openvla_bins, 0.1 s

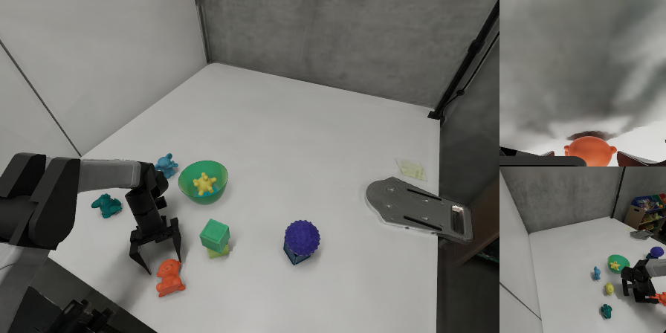R -218 248 657, 22 91 36, 92 -32 24, 74. Camera 668, -3 -69 -72

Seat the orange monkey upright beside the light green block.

129 130 129 128 128 128 255
